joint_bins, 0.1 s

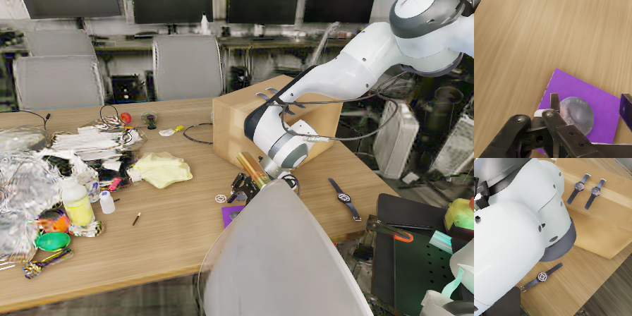R joints -55 67 43 -110 60 182 21, 599 -87 44, 49 38 -79, 81 -53 25, 55. Camera 309 544 700, 35 -76 -55, -90 -43 3

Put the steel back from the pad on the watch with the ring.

153 118 107 128 126 123 143 171
